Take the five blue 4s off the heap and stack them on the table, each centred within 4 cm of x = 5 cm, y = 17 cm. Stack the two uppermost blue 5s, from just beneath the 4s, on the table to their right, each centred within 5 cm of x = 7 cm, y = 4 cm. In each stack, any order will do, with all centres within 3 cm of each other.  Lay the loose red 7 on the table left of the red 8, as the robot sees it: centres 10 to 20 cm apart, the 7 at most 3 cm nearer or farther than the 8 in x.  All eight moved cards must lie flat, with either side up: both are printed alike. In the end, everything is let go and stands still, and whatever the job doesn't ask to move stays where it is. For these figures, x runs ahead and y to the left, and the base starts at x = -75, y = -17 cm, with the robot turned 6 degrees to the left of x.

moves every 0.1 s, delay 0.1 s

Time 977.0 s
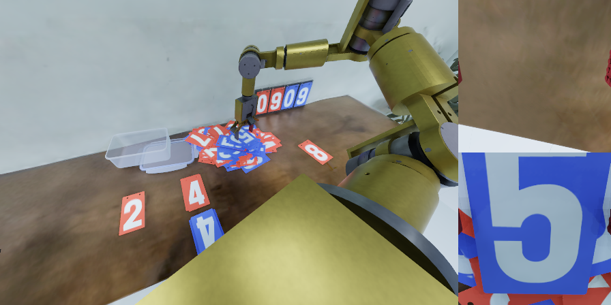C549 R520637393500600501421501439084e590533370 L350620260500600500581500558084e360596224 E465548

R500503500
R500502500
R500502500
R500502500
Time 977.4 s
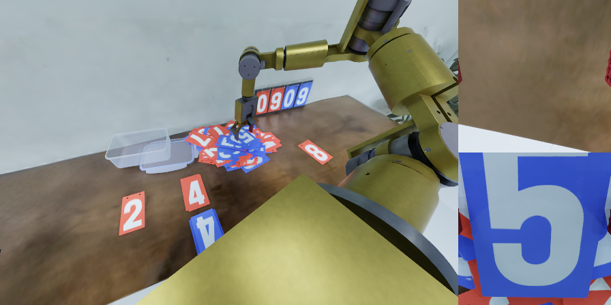C549 R520638393500600501421501439084e590533370 L350620260500600500581500558084e360596224 E465548

R500502500
hold
hold
hold
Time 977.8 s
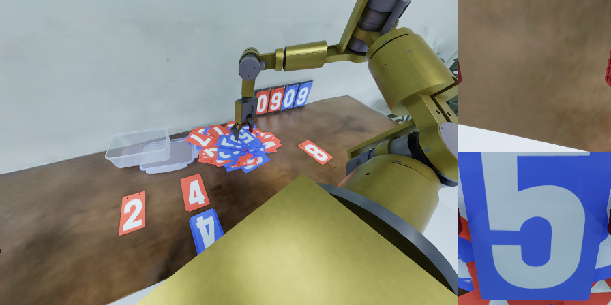C549 R520638393500600501420501439084e590534370 L350620260500600500581500558084e360596224 E465548

hold
R501501500500500500495
R500500500500500500495
R500500500500500500492
R500500500500500500492
R500500500500500500492
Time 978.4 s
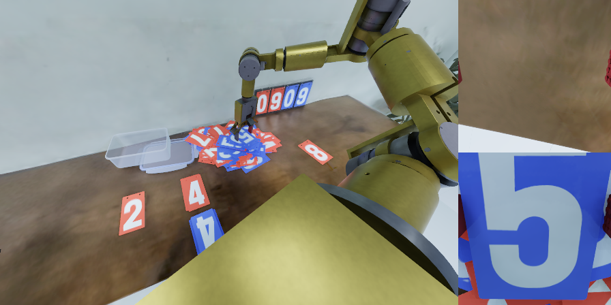C549 R519638393500600501421500439079e590534370 L350620260500600500581500558084e360596224 E465548

R501501500500500500492
R501501500500500500495
R501500501500501500495
R498494501500501500506
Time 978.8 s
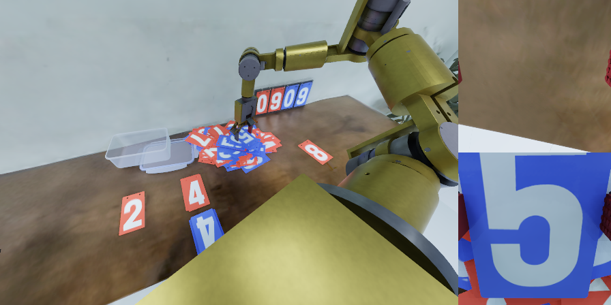C549 R519638393499600501421500439078e590533370 L350620260500600500581500558084e360596223 E465548

R496489501
R496475486500503500500
R496462472500506500500
R494462463501507500500
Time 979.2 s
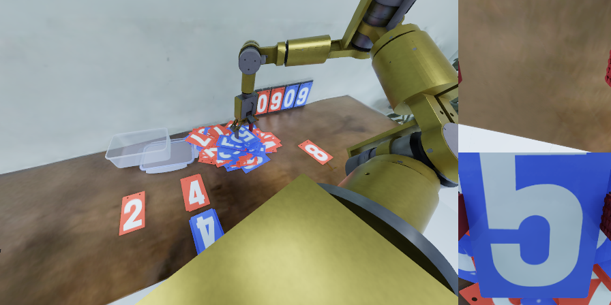C549 R519631389500600501417501444078e590530369 L350620260500600500581500558084e360596223 E465548

R494466457501507500500
R495468454500506501500
R494469454500506501500
R494470454500506500500
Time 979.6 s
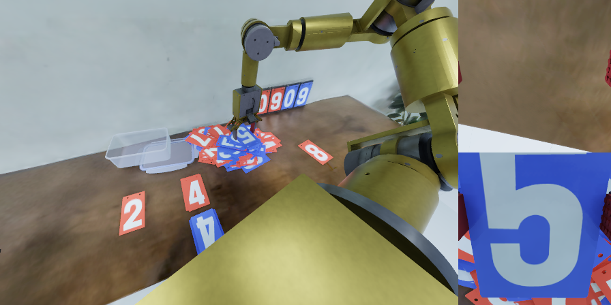C549 R517615367500600501411500455078e592519363 L350620260500600500581500558084e360596224 E465548

R494470454500507500500
R497482475501503500500
R499496496
hold
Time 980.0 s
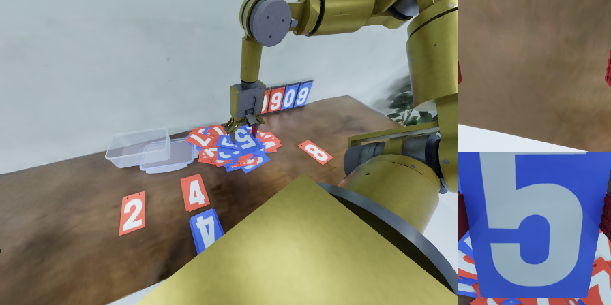C549 R515607355500600501408500460077e590512359 L350620260500600500581500558084e360596224 E465548

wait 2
R497502495e499499499
R489507483499498501500e491494496
R481514468498496502500e482487491
R478521455498495501500e472481485
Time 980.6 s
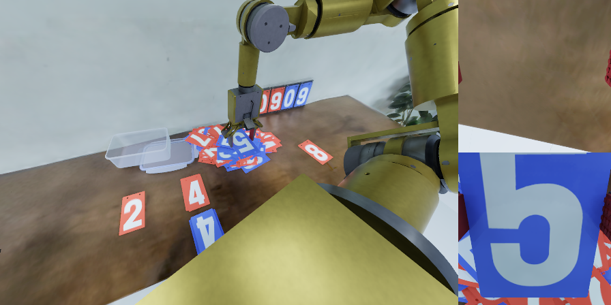C549 R512609350498600500409498458077e587510357 L350620260500600500581500558084e360596224 E465548

R479528446497495501500e465478480
R486534441496497500500e462477475
R495537442497498498500e459478470
R503538446497499497500e459480466
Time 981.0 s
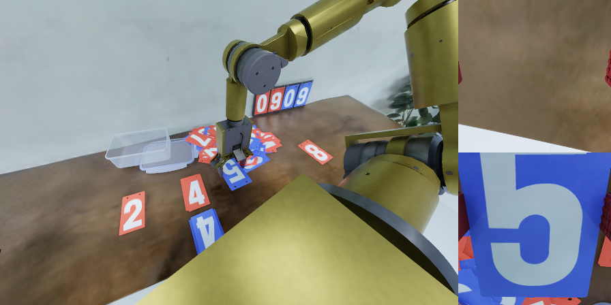C549 R503622325497600494412494454077e573502348 L350620260500600500581500558084e360596223 E465548

R511537455497502497500e463483464
R515534466499504497500e467486465
R515528476500504497500e472490469
R513521485500503498500e479494476
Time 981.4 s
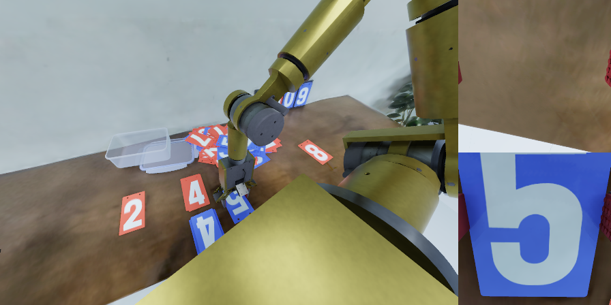C549 R508638306500599490409496458077e558495333 L350620260500600500581500558084e360596223 E465548

R508512492e488497485
R503504498e496499495
hold
hold
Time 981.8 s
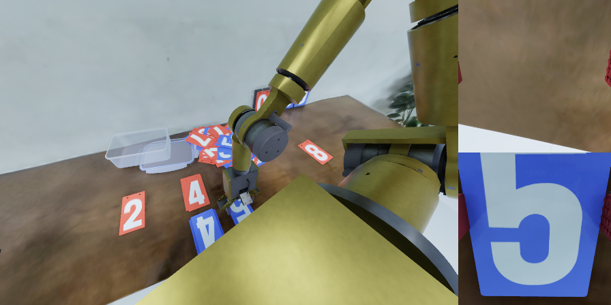C549 R510641304501599490409497459077e554493328 L350620260500600500581500558084e360596223 E465548

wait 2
R500501500
R500502500
R500502500
R500502500500500500514
R500502500500500500506
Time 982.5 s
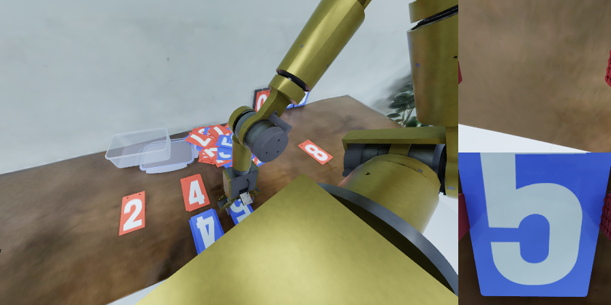C549 R510642304501599490409497460078e553493328 L350620260500600500581500558084e360596223 E465548

R500502500500500500505
hold
R500501500
R500502500
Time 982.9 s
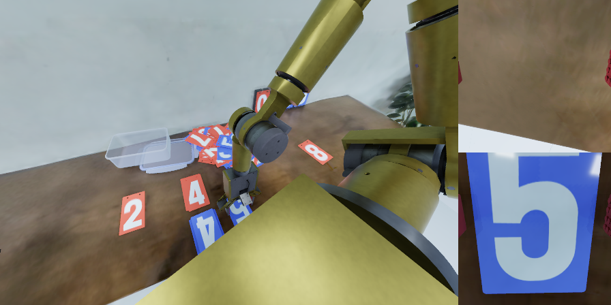C549 R510642304501599490409497460081e553493328 L350620260500600500581500558084e360596223 E465548

hold
R500502500
R500502500
R500502500
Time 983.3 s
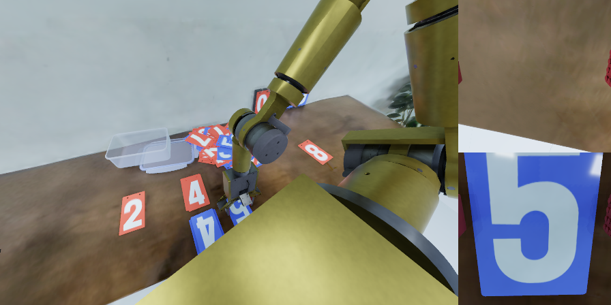C549 R510643304501599490409497460081e552494328 L350620260500600500581500558084e360596223 E465548

R500502500
R500502500
R500502500
R500502500
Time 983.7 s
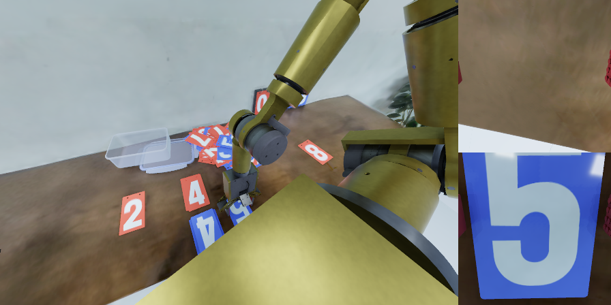C549 R510644304501599490409497460081e551494328 L350620260500600500581500558084e360596223 E465548

R499502500
R500502500
R500502500
R500502500
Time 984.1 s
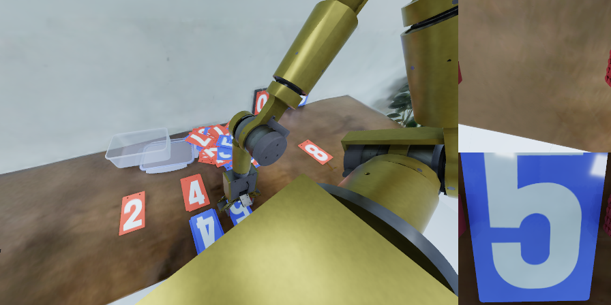C549 R510645304501599490409497460081e551494327 L350620260500600500581500558084e360596223 E465548

R500502500
R500502500
R500503500
R500503500e498504505
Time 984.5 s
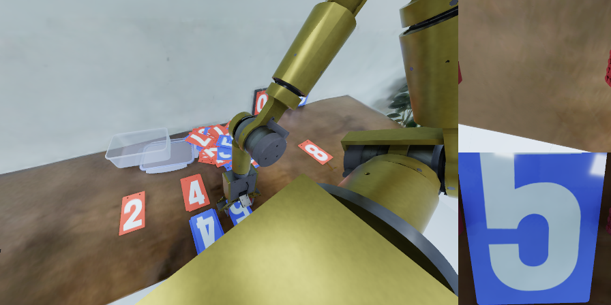C549 R510645304501599490408497460084e550494327 L350620260500600500581500558084e360596223 E465548

R500502500e499504506
R500502500
R501502500
R500500500
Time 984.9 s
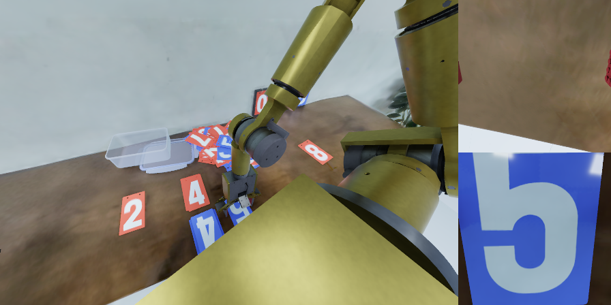C549 R509646304500599489408496461088e550495329 L350620260500600500581500558084e360596223 E465548

R500500500500500500506
R500496498
R500491498
R500489499
R499493500
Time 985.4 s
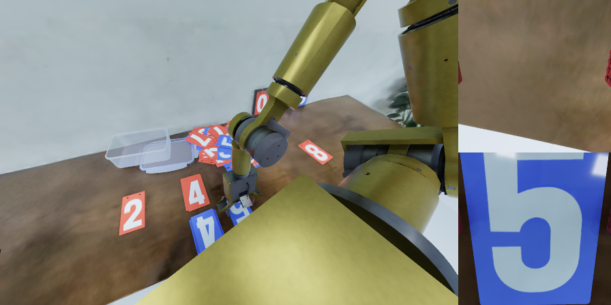C549 R511644303502599490408498460083e551495328 L350620260500600500581500558084e360596223 E465548

R499498500
hold
hold
R499495500
R500488501
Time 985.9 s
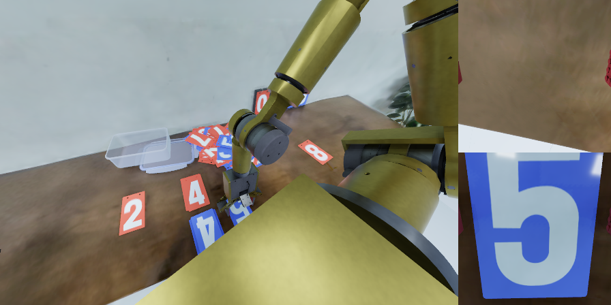C549 R511642303502599490408498460083e555494330 L350620260500600500581500558084e360596223 E465548

R503474515501499501500
R507462527502498501500
R509462536501498501500
R509466542501498501500
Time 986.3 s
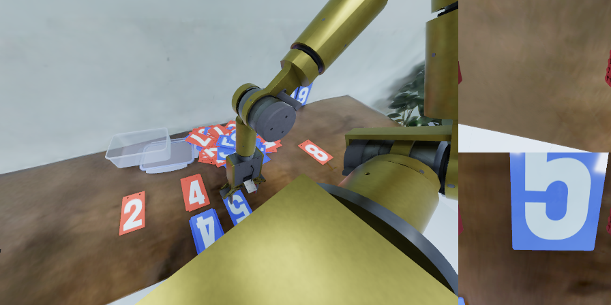C549 R513630312502600492410499457083e566492333 L350620260500600500581500558084e360596223 E465548

R511468545502498501500e541498505
R512470545502498502500e537499502
R512470547502498501500
R512470546501498501500
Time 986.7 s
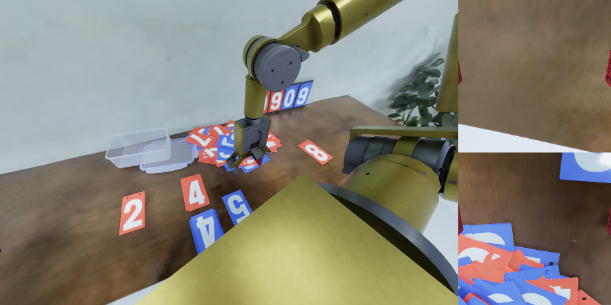C549 R519617331502600495412499453083e583492337 L350620260500600500581500558084e360596224 E465548

R512470545501498501500
R512470545502498501500
R512471545502498502500
R512471546502498501500
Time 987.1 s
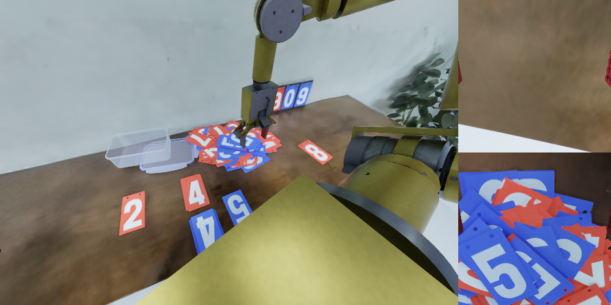C549 R524603351501600498414500449083e594495340 L350620260500600500581500558084e360596224 E465548

R512470546502498501500
R512470545502498501500
R507484525
R501498505
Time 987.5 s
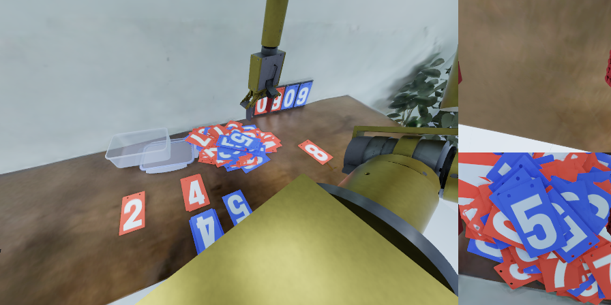C549 R529591370500600501416501446083e599497342 L350620260500600500581500558084e360596224 E465548

hold
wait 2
R496509505500498500500e495503505
R487534518500492500500e483509515
R480564529500485500500e470517526
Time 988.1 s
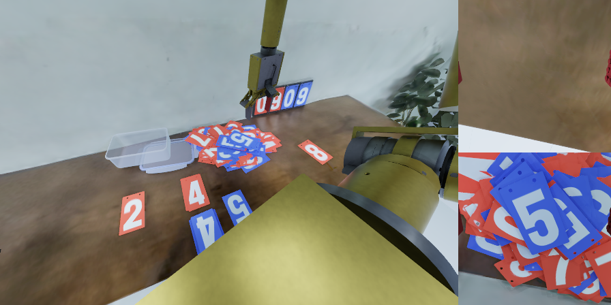C549 R527594373499600501417500444083e597499345 L350620260500600500581500558084e360596224 E465548

R480584531500481499500e463525532
R485589525499479498500e462530532
R493580516499481498500e468529526
R497552507500488499500e481520516
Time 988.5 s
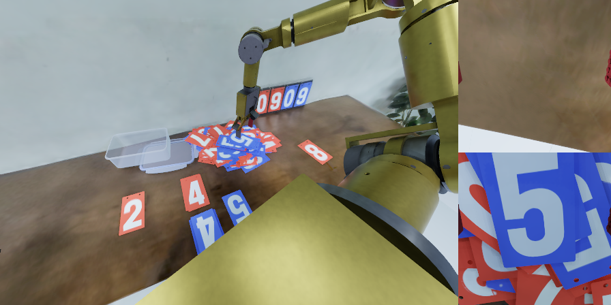C549 R519628385499600501438500422083e584508356 L350620260500600500581500558084e360596223 E465548

R501521501500495499500e492508506
R501504500
hold
hold
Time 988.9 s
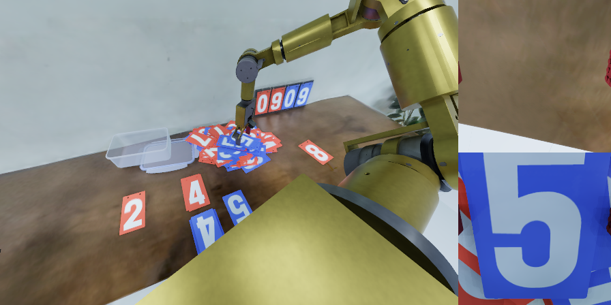C549 R518638387500600501444500417083e580513360 L350620260500600500581500558084e360596223 E465548

hold
R500501499
R499502499
R499502499
R500502499
R500502500
R500502500
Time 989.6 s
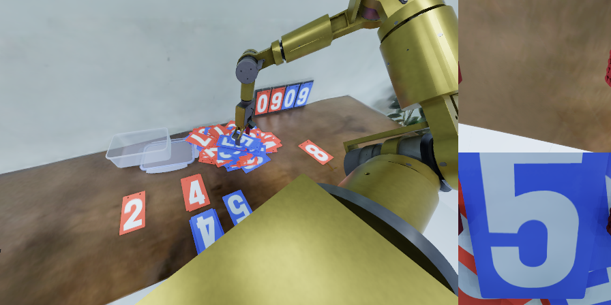C549 R518638386499600501444500417083e580513360 L350620260500600500581500558084e360596223 E465548

R500502500
R500503499
R500503499
R500502500
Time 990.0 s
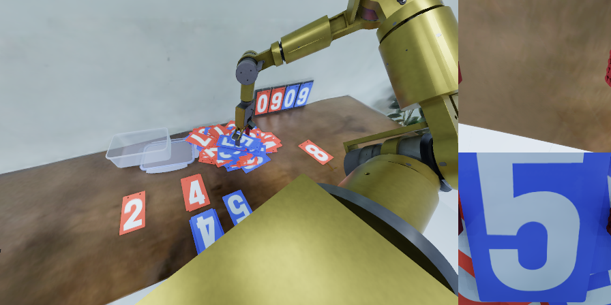C549 R518639386499600501444500417083e579513360 L350620260500600500581500558084e360596223 E465548

hold
hold
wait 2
R500500500500500500495
R500501500500500500495
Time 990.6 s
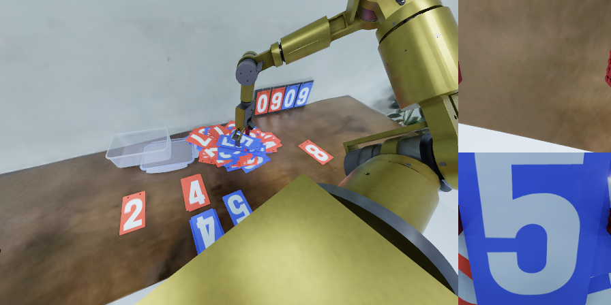C549 R518639386499600501444500417083e579513360 L350620260500600500581500558084e360596223 E465548

R500501500500500500495
R500500500500500500492
R500500500500500500495
R500500500500500500495
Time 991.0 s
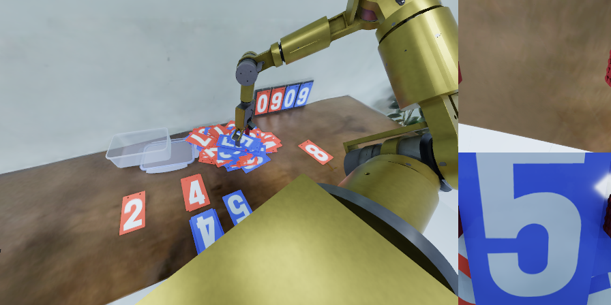C549 R518639386499600501444500417080e579513360 L350620260500600500581500558084e360596223 E465548

R498494500500501500506
R496488499
R495474486500504500500
R496461472500508500506
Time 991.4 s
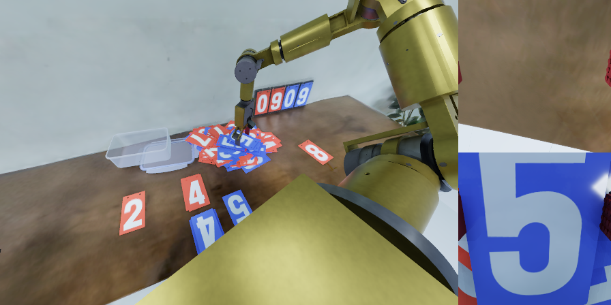C549 R517636385500600501442501418078e579511358 L350620260500600500581500558084e360596223 E465548

R496461463500512500500
R494465457500517500500
R494468455500518500500
R495469455501517500500
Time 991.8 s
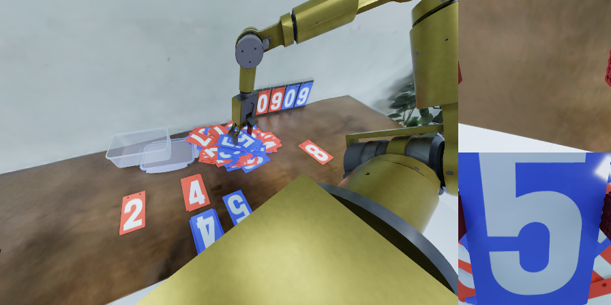C549 R515619365500600500423500437077e581498346 L350620260500600500581500558084e360596223 E465548

R496469454501518500500
R495469454500518500500
R497482475500509500500
R499495496
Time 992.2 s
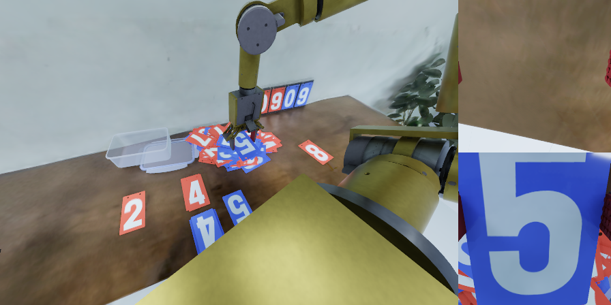C549 R513607348500600500410500456077e582490334 L350620260500600500581500558084e360596224 E465548

hold
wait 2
R497505495e497500499
R490519483500501500500e486500498
R484534466e473500497
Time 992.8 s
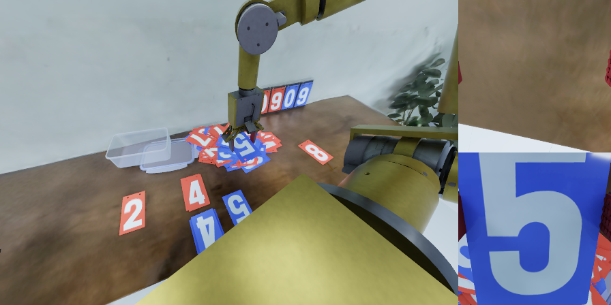C549 R513609346500600500410500456077e580489333 L350620260500600500581500558084e360596223 E465548

R485546450498501500500e463502495
R491552437496501499500e458504493
R500551431495501498500e457507493
R509545433493500498500e461509493
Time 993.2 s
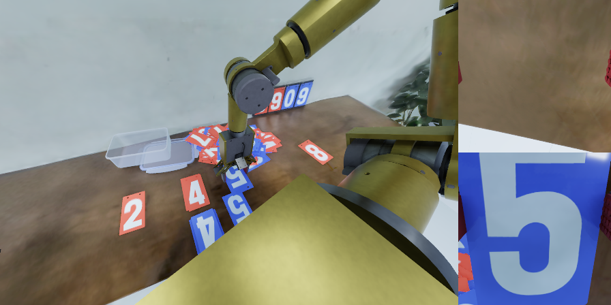C549 R507629323499600496409498460077e565491331 L350620260500600500581500558084e360596223 E465548

R514535445493500497500e469508493
R511520467496501497500e480506495
R505507487e493502498
R501501498
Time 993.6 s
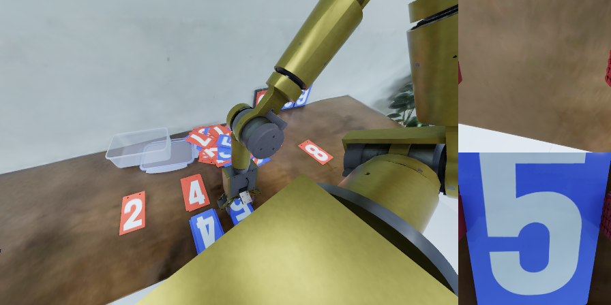C549 R511641303503599488408498461077e553493328 L350620260500600500581500558084e360596223 E465548

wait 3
R500501500
R500502500
R500502500
R500502500500500500514
